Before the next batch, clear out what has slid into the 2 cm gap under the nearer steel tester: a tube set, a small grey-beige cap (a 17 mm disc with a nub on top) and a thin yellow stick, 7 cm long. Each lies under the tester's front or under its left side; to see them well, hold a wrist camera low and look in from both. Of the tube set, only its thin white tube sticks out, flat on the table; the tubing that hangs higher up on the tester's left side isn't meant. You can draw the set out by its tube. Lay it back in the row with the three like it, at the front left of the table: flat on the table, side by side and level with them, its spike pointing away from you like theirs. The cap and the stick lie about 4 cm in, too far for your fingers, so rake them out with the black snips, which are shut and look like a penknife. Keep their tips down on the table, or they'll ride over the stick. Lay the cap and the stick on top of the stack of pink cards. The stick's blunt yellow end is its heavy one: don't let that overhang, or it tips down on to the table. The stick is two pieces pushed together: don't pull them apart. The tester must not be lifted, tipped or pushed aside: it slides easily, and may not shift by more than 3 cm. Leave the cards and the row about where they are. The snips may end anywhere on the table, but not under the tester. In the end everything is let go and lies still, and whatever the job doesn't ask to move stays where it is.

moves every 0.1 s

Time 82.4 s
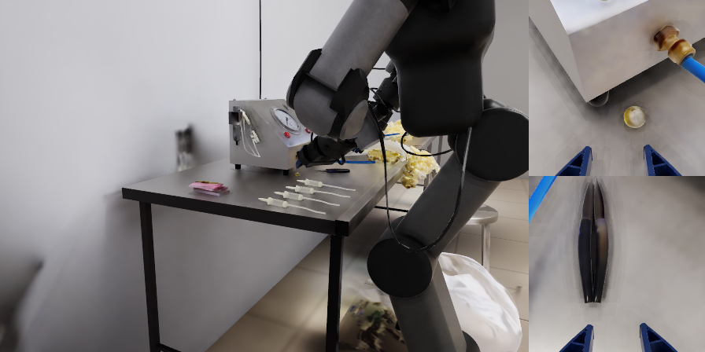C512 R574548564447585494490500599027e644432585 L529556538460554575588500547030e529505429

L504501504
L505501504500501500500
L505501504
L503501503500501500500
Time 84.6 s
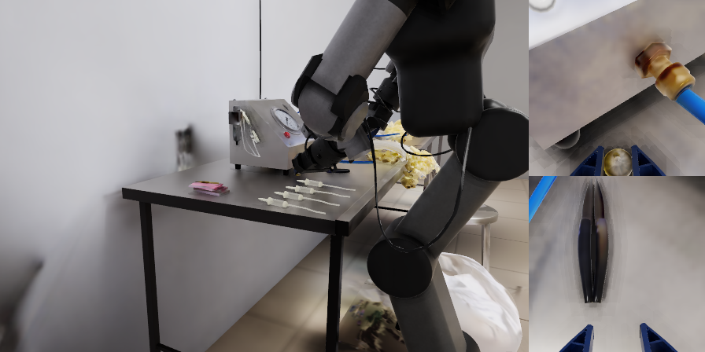C512 R574548564447585494490500599027e644432585 L527564550462553576589500545015e531505439

L499501499500500500494
L500495497
L502488494
L504484494
L504484495
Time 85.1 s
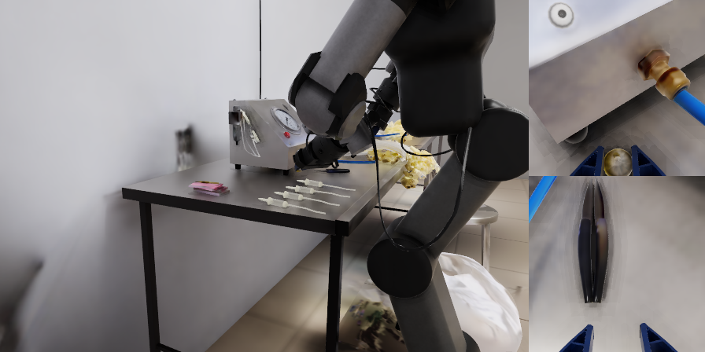C512 R574548564447585494490500599027e644432585 L528560548462553576589500545015e530505437

L502490497
L501496500
hold
L500498501
L500498501
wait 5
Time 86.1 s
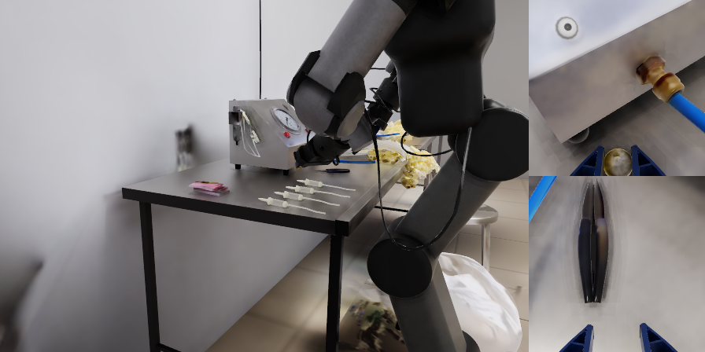C512 R574548564447585494490500599027e644432585 L528558547462553576589500545015e529505436

hold
L493499487501503499490
L486498474502505498490
L483500469502505498490
L483499472502506499490
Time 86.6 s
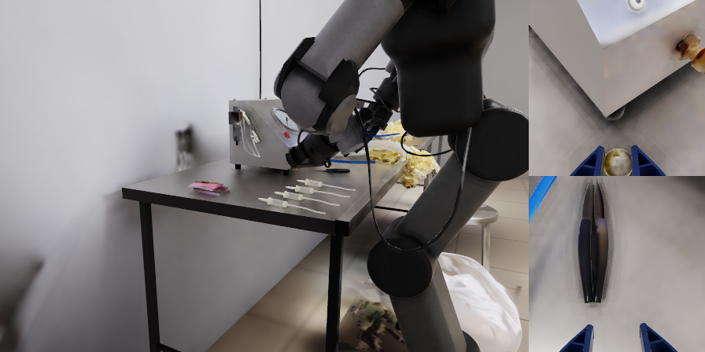C512 R574548564447585494490500599027e644432585 L523557538469551580592496538015e522501424

L479498472501507500490
L477498471500507500490
L486498483500504500490
L484498485500503501490
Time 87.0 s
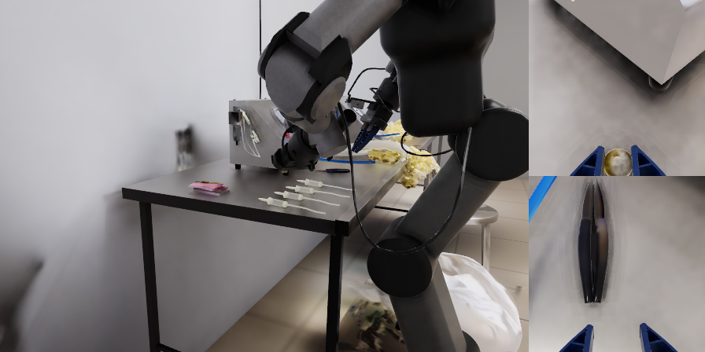C512 R574548564447585494490500599027e644432585 L516556528475551582595496531015e515493413

L481496481500505500490
L472497474499505502490
L484498486500503501490
L484498486500503501490
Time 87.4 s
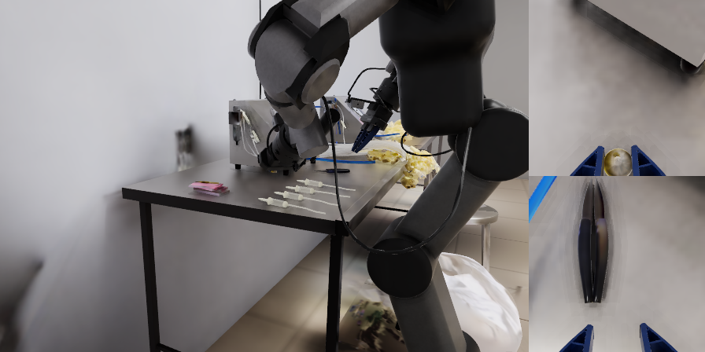C512 R574548564447585494490500599027e644432585 L508555521480551584597498525015e512487405

L479497480499504501490
L469499473498504502490
L483499485
L482499485499502501490
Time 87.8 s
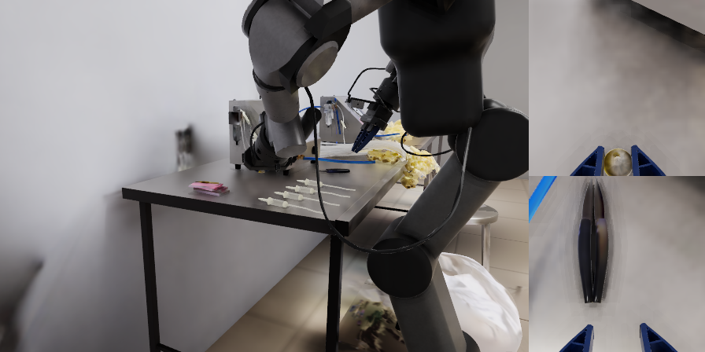C512 R574548564447585494490500599027e644432585 L500554513484552584598499519015e510481399

L480498480499504500490
L469498474499503501490
L482500484
L482500484499501500490
